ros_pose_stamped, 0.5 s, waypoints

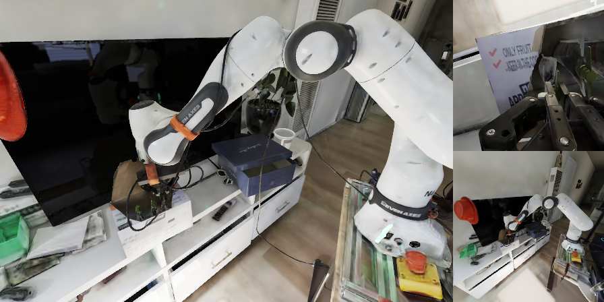R 666 221 126, -1 0 -100, 59 81 0, 11. Camera 198 597 682, 41 -74 -53, -86 -50 3
pose: {position: {x: 0.6658, y: 0.2211, z: 0.1264}, orientation: {x: -0.308, y: -0.951, z: 0.000, w: 0.005}}
gripper: {position: 0.0107}

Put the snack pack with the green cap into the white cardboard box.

pose: {position: {x: 0.6722, y: 0.2236, z: 0.1216}, orientation: {x: -0.313, y: -0.950, z: 0.000, w: 0.005}}
gripper: {position: 0.0000}
